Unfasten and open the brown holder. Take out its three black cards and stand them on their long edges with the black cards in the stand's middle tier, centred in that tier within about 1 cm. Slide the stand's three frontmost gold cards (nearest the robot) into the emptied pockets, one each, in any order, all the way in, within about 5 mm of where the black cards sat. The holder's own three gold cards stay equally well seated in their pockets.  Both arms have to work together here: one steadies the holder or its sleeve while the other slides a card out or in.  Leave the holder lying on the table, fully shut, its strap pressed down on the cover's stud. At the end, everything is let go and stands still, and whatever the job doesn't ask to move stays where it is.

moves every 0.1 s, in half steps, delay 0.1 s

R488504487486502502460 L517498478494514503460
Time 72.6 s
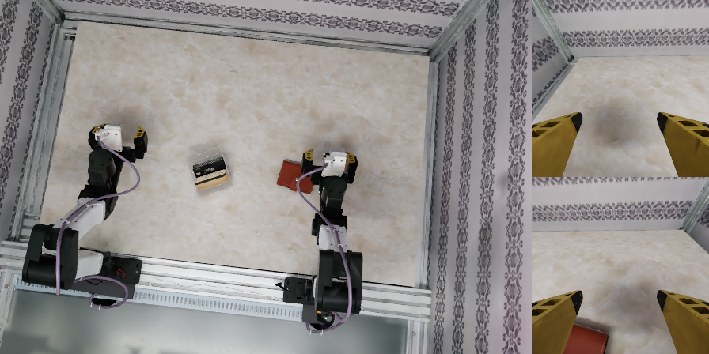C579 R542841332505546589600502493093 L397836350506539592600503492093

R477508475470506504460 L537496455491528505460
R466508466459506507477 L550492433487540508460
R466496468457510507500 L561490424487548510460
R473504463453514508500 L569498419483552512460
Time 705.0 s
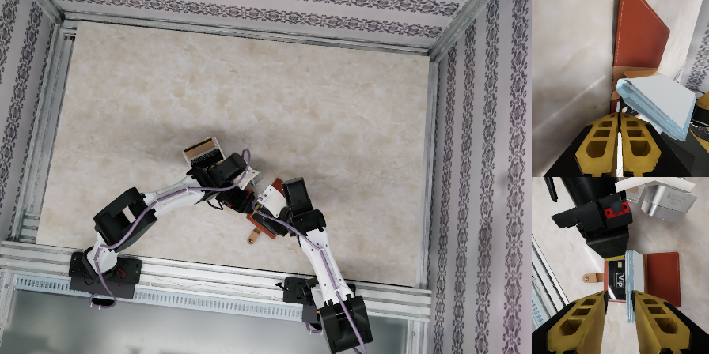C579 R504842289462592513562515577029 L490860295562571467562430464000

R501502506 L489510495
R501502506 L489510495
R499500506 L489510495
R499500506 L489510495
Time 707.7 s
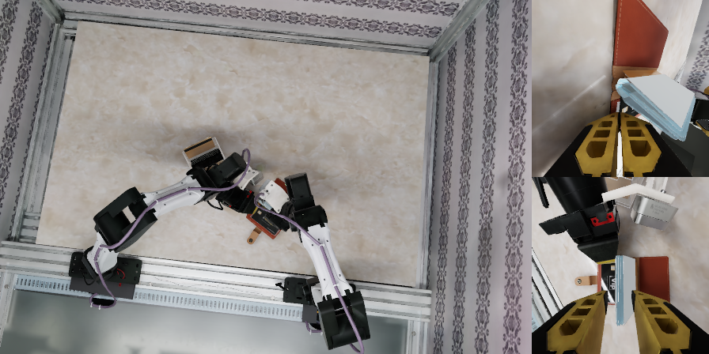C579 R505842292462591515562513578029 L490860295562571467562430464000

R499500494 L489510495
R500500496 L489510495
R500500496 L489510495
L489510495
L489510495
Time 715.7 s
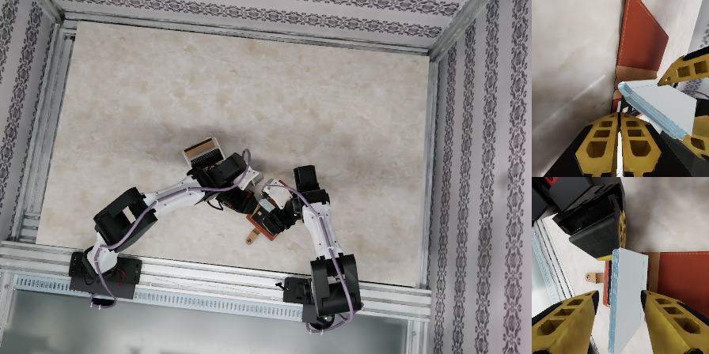C579 R504850289449585491557542570052 L490860295562571467561430464000

R501504508 L490510499
R503504508 L490510499
R503504508 L490510499
R503504508 L490510499
R501504508 L490510499
R501504508 L490510499
R501504508 L490510499
R503504506 L490510499
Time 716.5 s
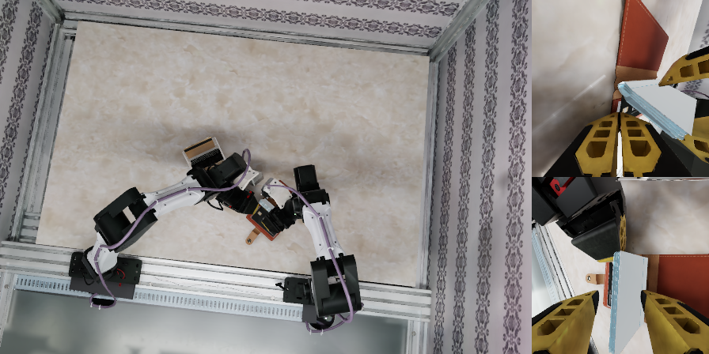C579 R504850290448585492557542571052 L490860295562571467561430464000

R502504504 L490510499
R502504502 L490510499
R502504500 L490510499
R504504500 L490510499
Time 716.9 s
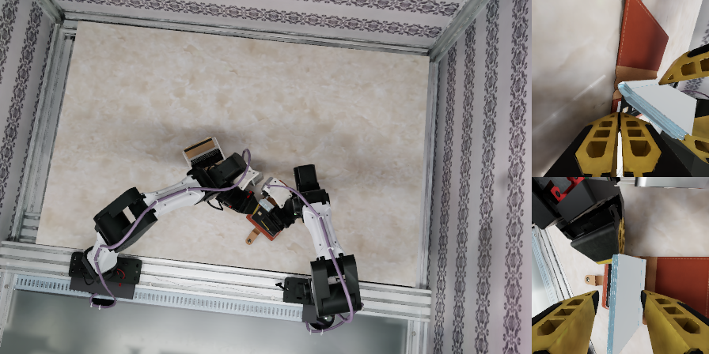C579 R504850290448585493557541571052 L490860295562571467561430464000

R504504498 L490510499
R504504502496502502500 L490510499
R504506503491504509500 L490510499
R505506507488506514500 L490510499
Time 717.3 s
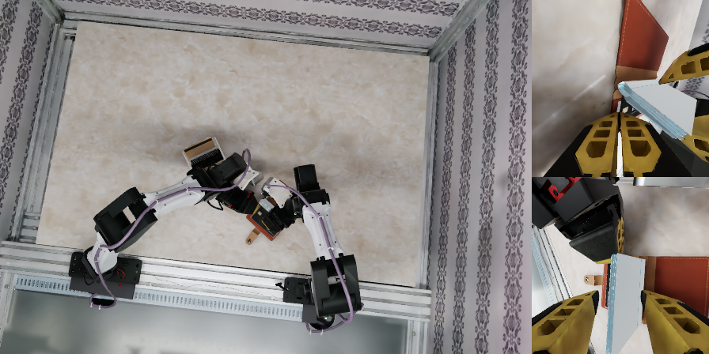C579 R504850290448585493558541571052 L490860295562571467561430464000

R501504508486506518500 L490510499
R495498507487502522500 L490510497
R493496505487502524500 L490510499
R492494499488500520500 L490510499
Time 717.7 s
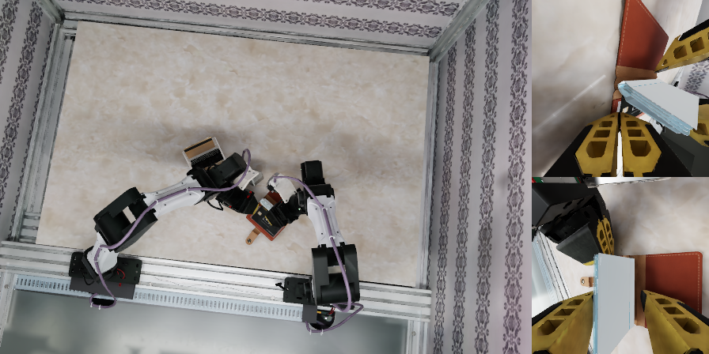C579 R506852293445583491559546566052 L490860295562571467561430464000

R491492489490498515500 L490510499
R490492485492496513500 L490510499
R490492483491498511500 L490510499
R492494483491498511500 L490510499
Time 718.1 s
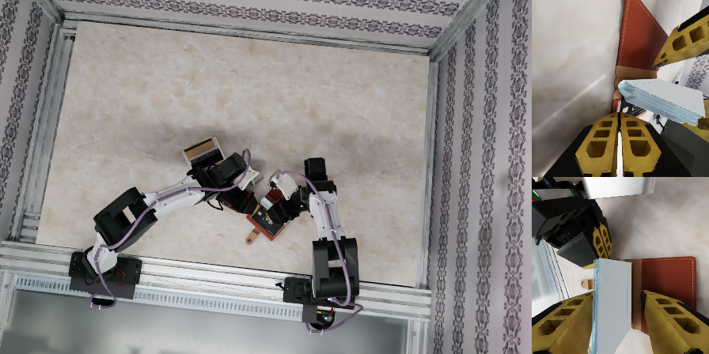C579 R506852295442581491558549565052 L490860295562571467561430464000

R492494483491498509500 L490510499
R494496485491498507500 L490510499
R496498486493498505500 L490510499
R497498492 L490510499
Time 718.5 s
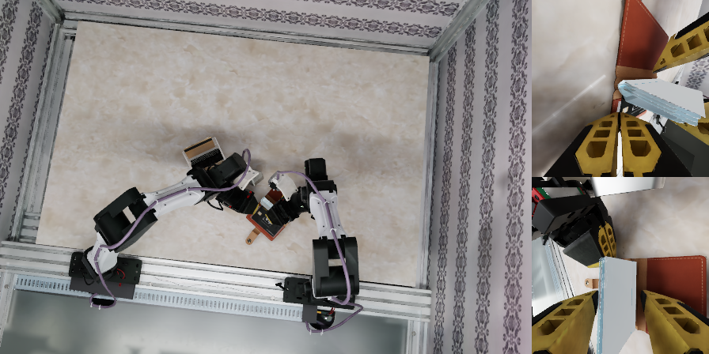C579 R505851293439579488556553564052 L490860295562571467561430464000

L490510499
L490510499
L490510499
L490510499
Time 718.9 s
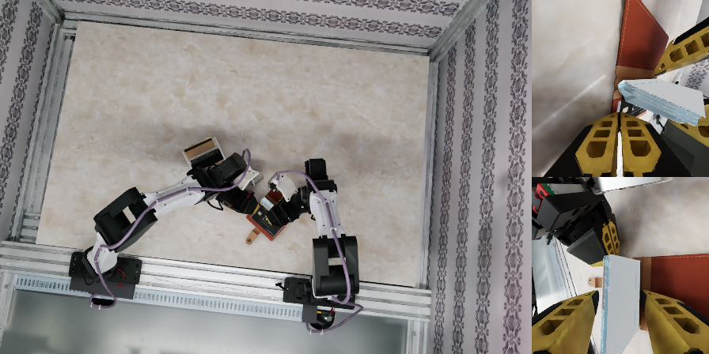C579 R505851293438578487555555563052 L490860295562571467561430464000

R502500502502500500495 L490510499
R502500502502500500495 L490510499
R500500502502500500494 L490510497
R500500502502500500494 L490510497
R500500502502500500494 L490510499
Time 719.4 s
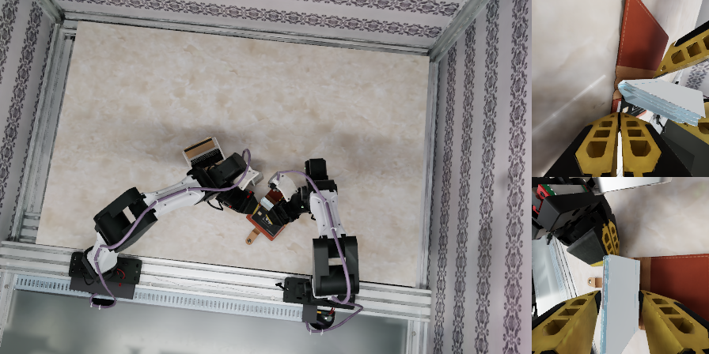C579 R505851293438578487555554563045 L490860295562571467561430464000

R500500500500500500494 L490510499
R500500500500500500494 L490510499
R500500502502500500494 L490510499
L490510499
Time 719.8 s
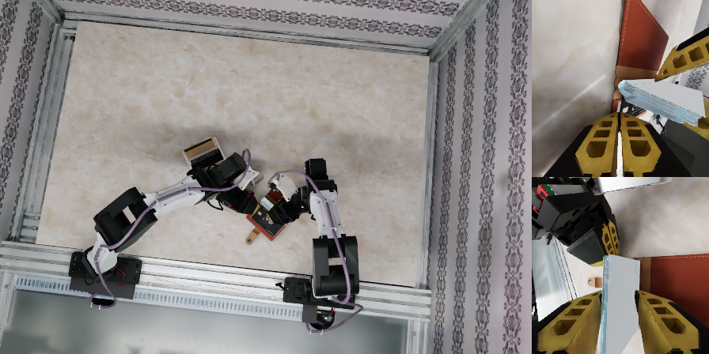C579 R505851293438578487555554563036 L490860295562571467561430464000

L490510499
L490510499
L490510499
L490510499
L490510499
L490510499
L490510499
L490510499
L490510497
L490510499
L490510499
L490510499
R500500498498500500500 L490510499
R498500496496500502500 L490510499
R500500498493500505500 L490510499
R500500498489500509500 L490510499
R500500498485500512500 L490510497
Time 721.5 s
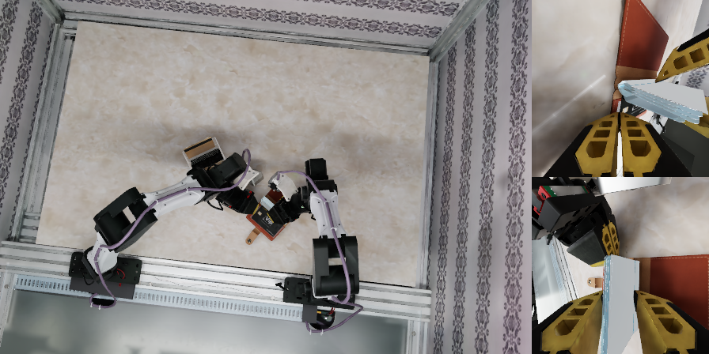C579 R505851293438577487555555564034 L490860295562571467561430464000

R500500496481500512500 L490510499
R499498494479500513500 L490510499
R497496490478500515500 L490510499
R496494486479500513500 L490510499
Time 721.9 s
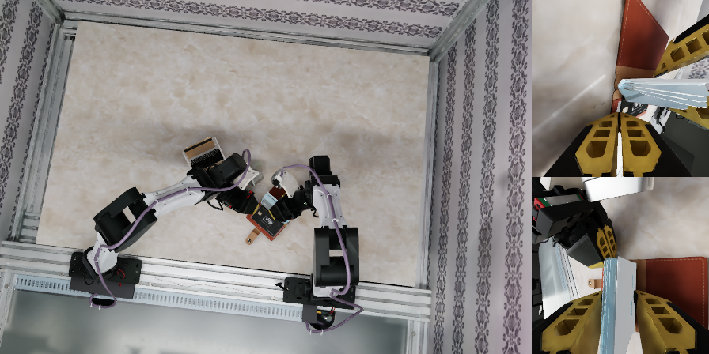C579 R506852295434574485552559561034 L490860295562571467561430464000

R496494484483498508500 L490510499
R494494485487498506500 L490510499
R494494485487500506500 L490510497
R496496484486500504500 L490510499
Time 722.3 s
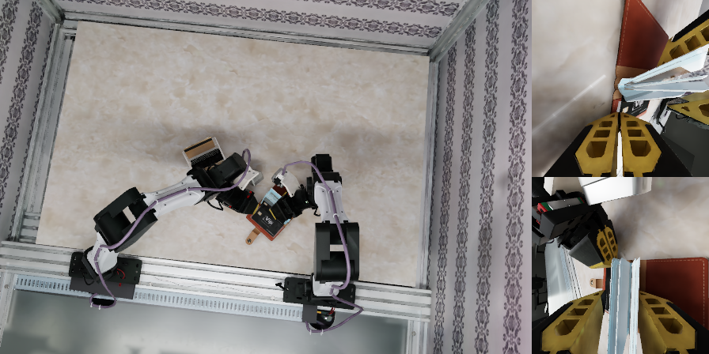C579 R506851295432571483550562560034 L490860295562571467561430464000

R496496486486500504500 L490510499
R499498488490500503500 L490510499
R499498490492500501500 L490510499
R499498490 L490510499
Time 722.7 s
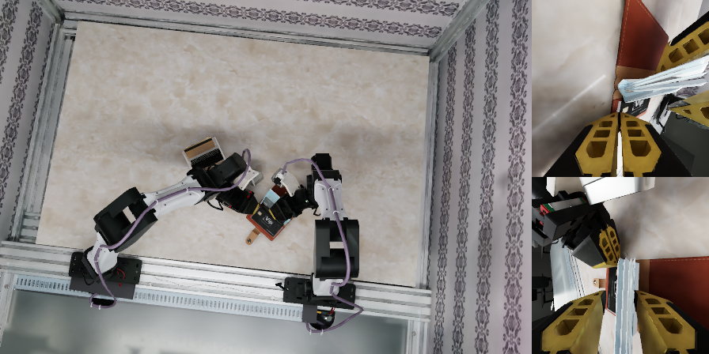C579 R506851294431570480549565558034 L490860295562571467561430464000

R499500492 L490510499
R499500494 L490510499
R500500496 L490510499
L490510499
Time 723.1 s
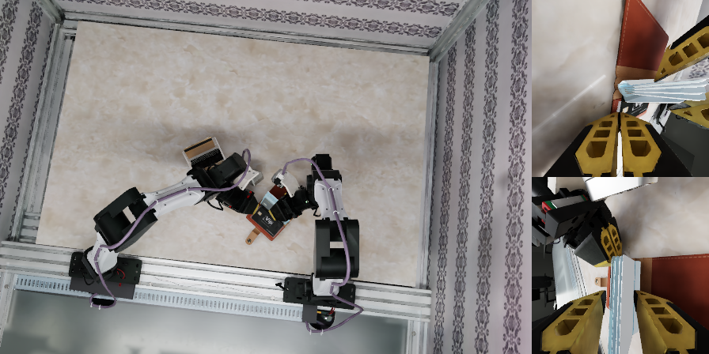C579 R505851293431569479549566557034 L490860295562571467561430464000

L490510499
L490510499
L490510499
R502502500498500500495 L490510499
R504504502498500500495 L490510499
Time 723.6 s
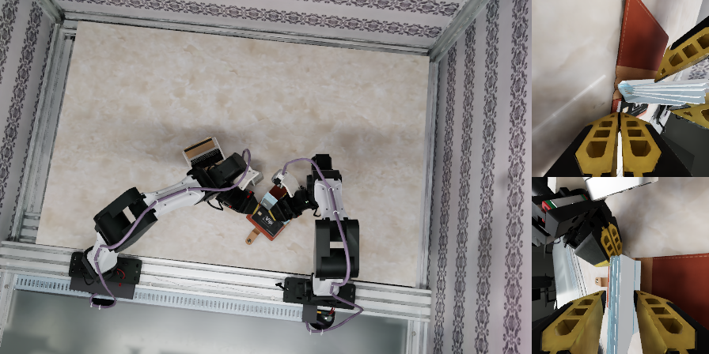C579 R506851293431569479549566556033 L490860295562571467561430464000

R504506503498500502494 L490510499
R505506505498500502495 L490510499
R502504504 L490510499
R500504502 L490510499
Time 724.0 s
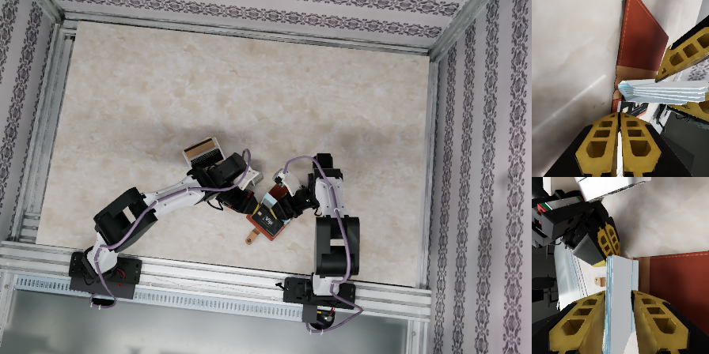C579 R506851294430568478550568554027 L490860295562571467561430464000

R500504500 L490510499
L490510497
L490510499
L490510499
L490510499
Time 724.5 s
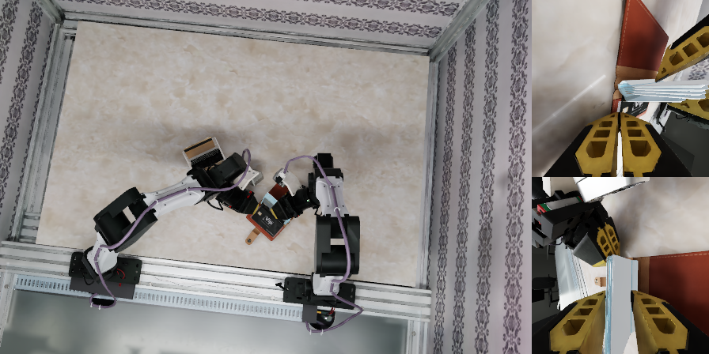C579 R506851294430568478549568554027 L490860295562571467561430464000

L490510499
L490510499
L490510499
R502504504502500500495 L490510499
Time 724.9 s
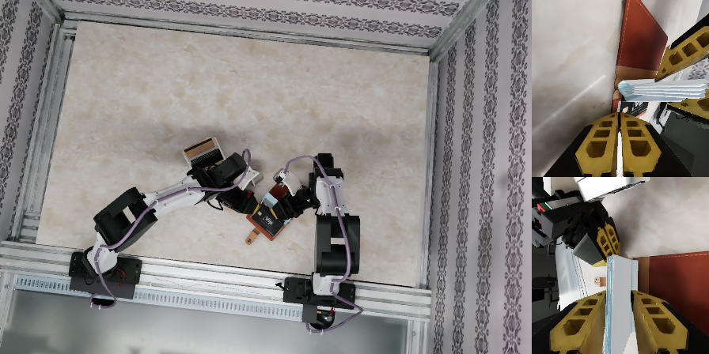C579 R506851294430568478549568555027 L490860295562571467561430464000

R504506503502500500495 L490510499
R505506505502500500494 L490510499
R502506504 L490510499
R502504504 L490510499
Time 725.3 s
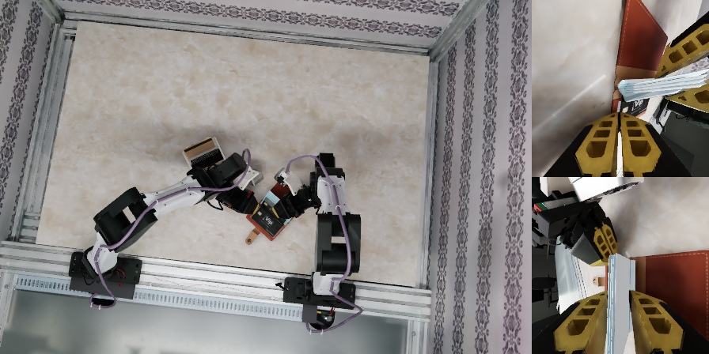C579 R507852295429568479549568555022 L490860295562571467561430464000

L490510499
L490510499
L490510499
L490510499
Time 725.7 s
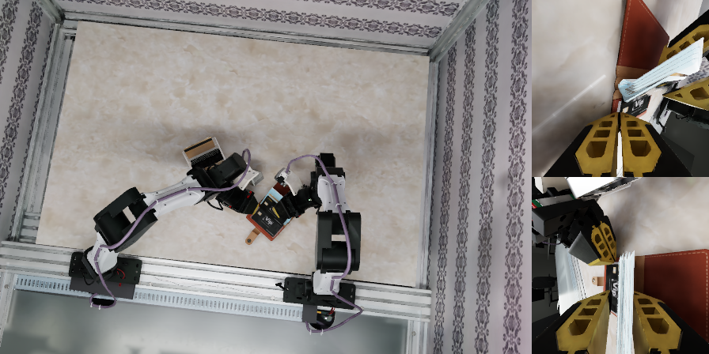C579 R507852294429567478548568555020 L490860295562571467562430464000

L490508499
L490510499
L490510499
L490510499
L490510499
L490510499
L490510499
L490510497
L490510499
L490510499
L490510499
L490510499
R505492507502500498510 L490510499
R509486511502500498510 L490510499
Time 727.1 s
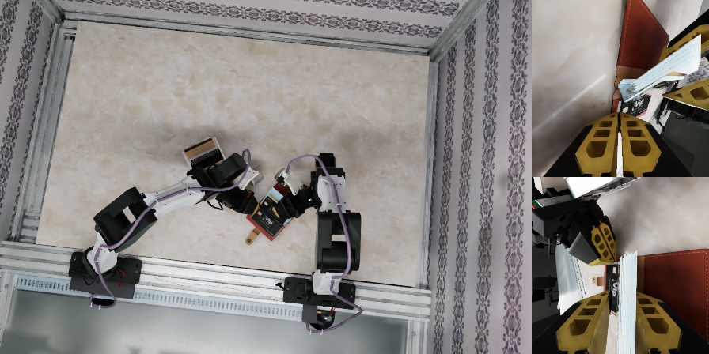C579 R507852295429567478548569554022 L490860295562571467562430464000

R514478516502498498505 L490510499
R518474514 L490510499
R521480510 L490508499
R527490507 L490510499
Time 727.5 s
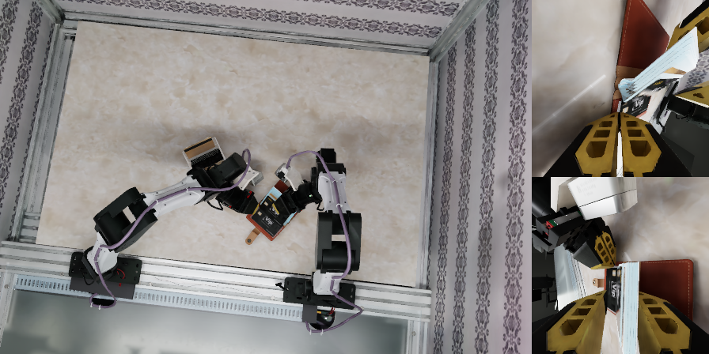C579 R508850298430568480549567556029 L490860295562571467562430464000

R529498507 L490510497
R527506509494498501500 L490508499
R527518505492498501500 L490510499
R525526503492496499500 L490510499
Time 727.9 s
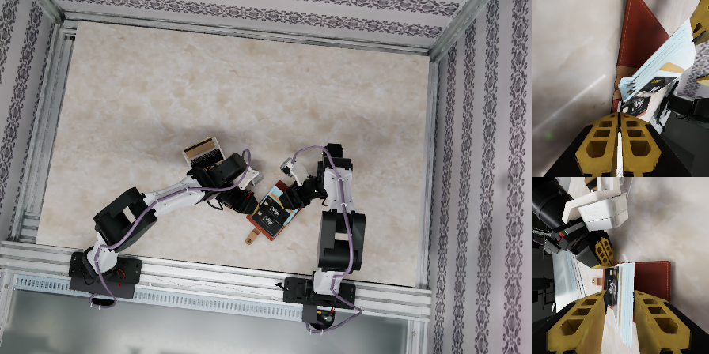C579 R511848301430569482549566557029 L490860295562571467562430464000

R525528503494496499500 L490510499
R525528505496496498500 L490510499
R527524507496496497500 L490510499
R529520509498498496500 L490508499
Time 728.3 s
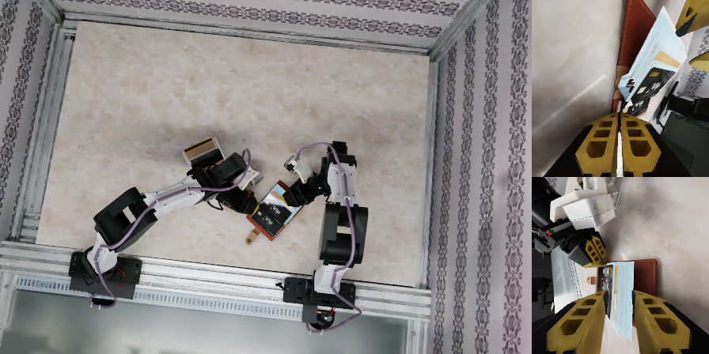C579 R514850304430569482550565557029 L490860295562571467562430464000

R527510509501496490500 L490510499
R527502505502494486500 L490510499
R522484501509492475500 L490510499
R520464498514490466500 L490510499
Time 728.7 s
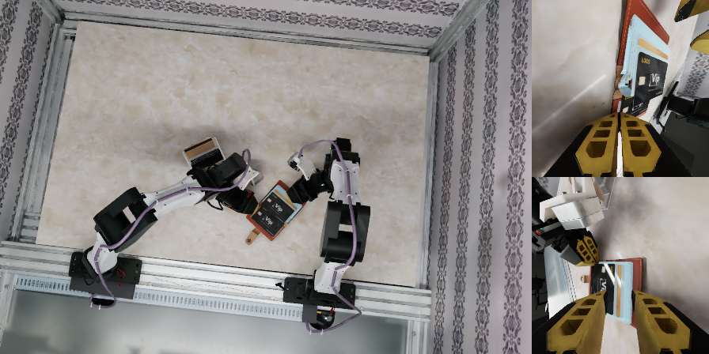C579 R517851306434573483552561560029 L490860295562571467562430464000

R516464496513492472500 L490510499
R509476495506494481500 L490510499
R509498493497498490500 L490510499
R507508491493500495500 L490510499
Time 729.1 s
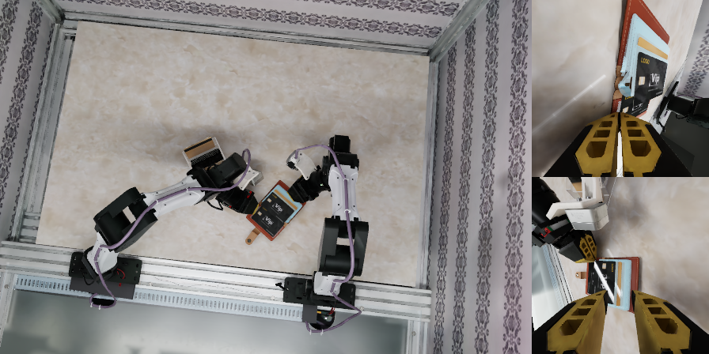C579 R519845307443581488556549567029 L490860295562571467562430464000

R505506493494500497500 L490510499
R505506493494500497500 L490510499
R503504494494500497500 L490510499
R502504496 L490510499
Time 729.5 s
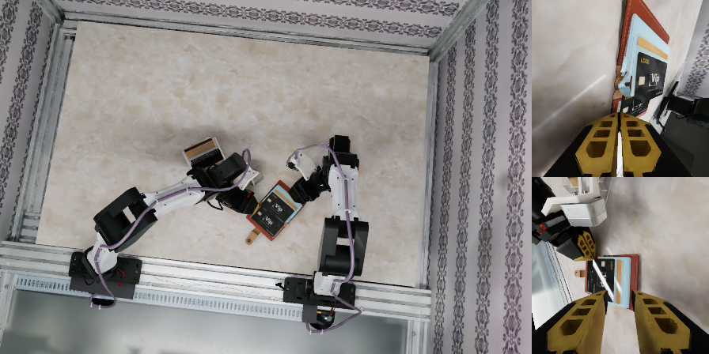C579 R519846306444582487557549566029 L490860295562571467562430464000

L490510499
L490510499
L490510499
L490510499
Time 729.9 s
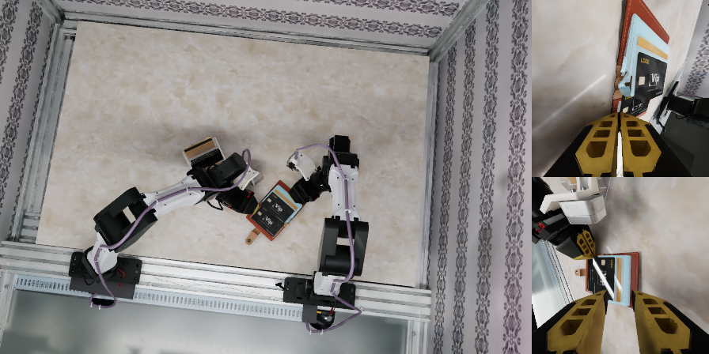C579 R520846306445582487558549565029 L490860295562571467562430464000

L490510499
L490510499
L490510499
L490510499
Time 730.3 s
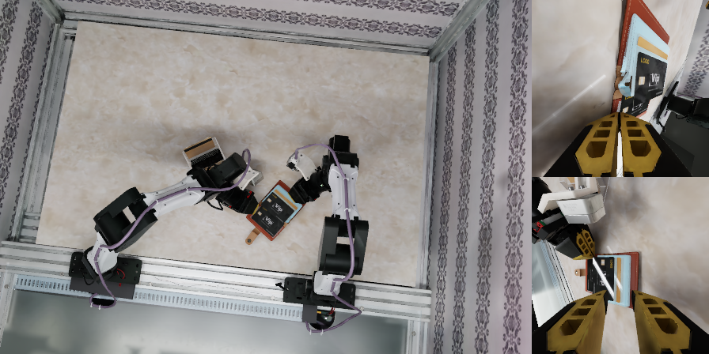C579 R520846306445582486557550565029 L490860295562571467562430464000

L490510499
R499494494506484499540 L488498499
R500488486512470497540 L488488501
R500482480517456494540 L486476502
R501480474521448493524 L484466504
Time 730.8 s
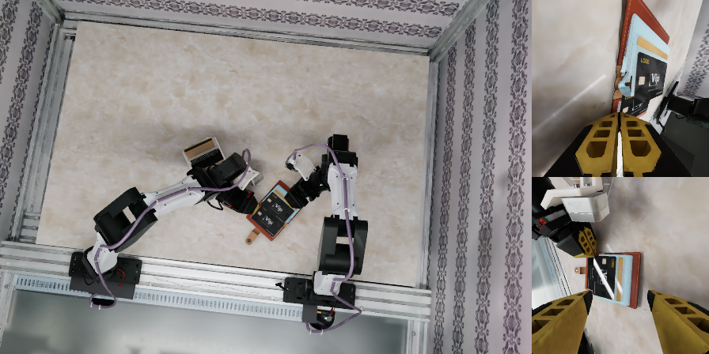C579 R519845305447583484554548570074 L490860295562571467562430464000

R501478472523444491514 L483458508504508498500
R503474471525444491500 L483452510509518491500
R498474466527444493500 L486444516516530480500
R493474461529442492500 L497432523518536470500
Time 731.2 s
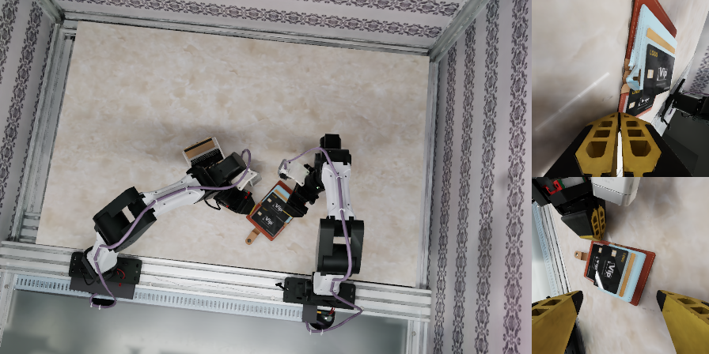C579 R518845302454586478536541584092 L486861295557575465563434461000

R491480455527442493500 L512420529523542459500
R488488447523442493500 L520414530522546451500
R489496443521444491500 L530412529522548447500
R491496445521444491500 L531418524520550445500
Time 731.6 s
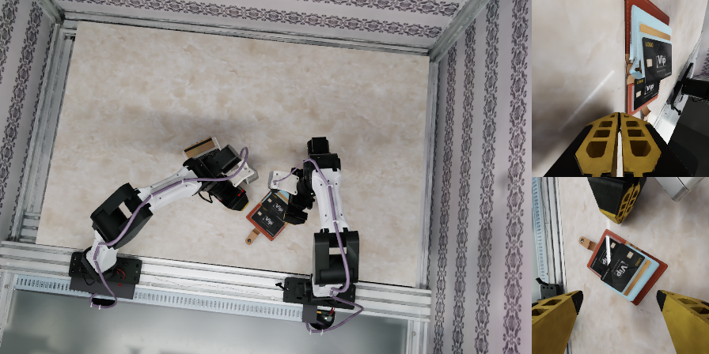C579 R516842297464590477512529595092 L483859299554575463552435444000

R486496451523446493500 L537426520518550446500
R481498460523446493500 L540428517518550446500
R476502465525446493500 L545428519518548446500
R474506469525446493500 L545426519518548446500
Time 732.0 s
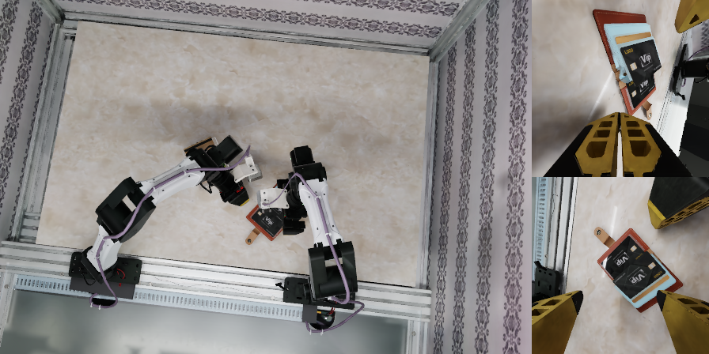C579 R511842290473593476486521597092 L485857302555572457529435430000

R475506475528446495500 L545426521518548446500
R474506483530448494500 L541428521518548446500
R477508491532448494500 L539430520516546446500
R477510497532448496500 L536430516514546446500
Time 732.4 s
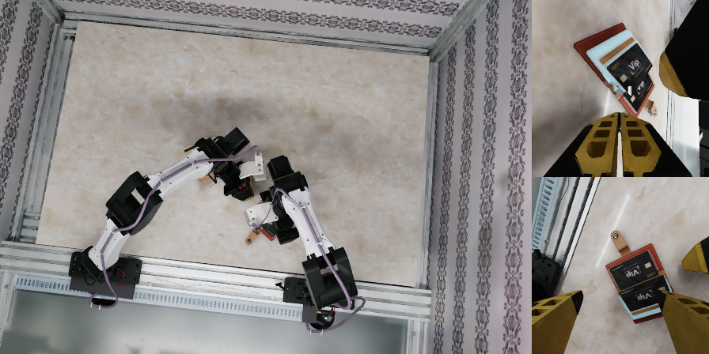C579 R506843284483596477461515591092 L489855306553569451503440420000

R483512508532452496500 L546438513512542448500
R488512518528456499500 L552446510510538450500
R492512521526462499500 L551452508509532455500
R498510518520474500500 L542450501503522461500
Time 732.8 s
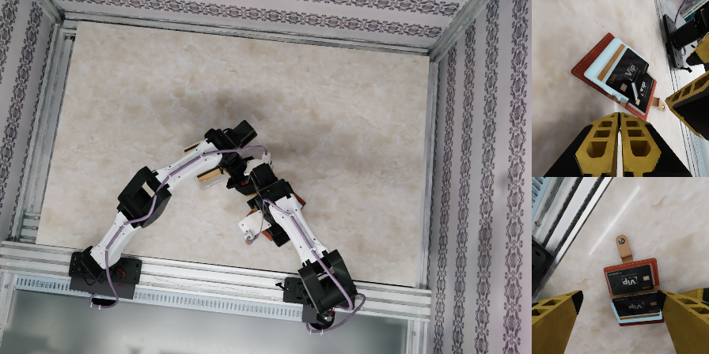C579 R502844283491598483441508580092 L494856309551567446479448417000

R498510516518476500500 L540446499500518464500
R498510516516478500500 L542442501500516464500
R498510514516478500500 L549442502500516464500
R498512514516480500500 L546446498500514466500
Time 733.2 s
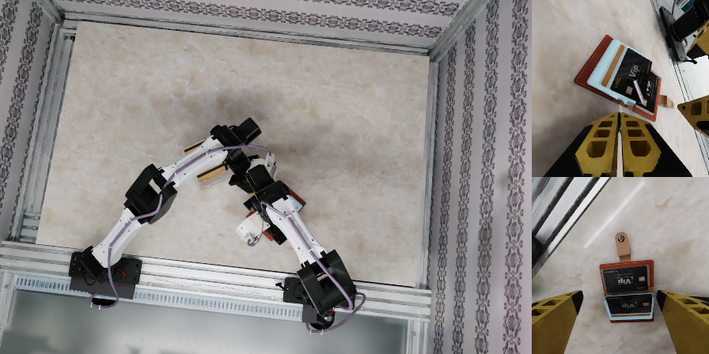C579 R501844284493599487433505574092 L496857310550566443469452418000

R496512515514480500500 L546446494498514466500
R495514513514480500500 L545446493498514466500
R497514510512482499500 L545444493496514468500
R499514510510486499500 L539442491494510470500
